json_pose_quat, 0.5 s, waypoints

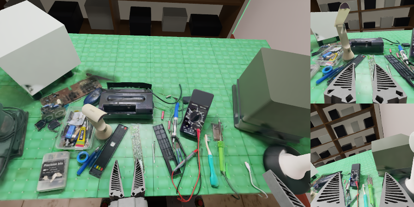R 446 -256 279, 94 0 -35, -10 -95 -30, 119. L 522 105 74, 91 13 -40, 11 -99 -6, 57. Camera 416 44 620, 53 -5 -85, -2 -100 5
{"right": {"position": [0.446, -0.256, 0.279], "rotation": [0.093, -0.810, 0.129, -0.565], "gripper": 0.119}, "left": {"position": [0.522, 0.105, 0.074], "rotation": [0.056, -0.836, -0.029, -0.546], "gripper": 0.057}}

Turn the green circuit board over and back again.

{"left": {"position": [0.553, 0.072, 0.065], "rotation": [0.042, -0.837, -0.059, -0.543], "gripper": 0.048}}
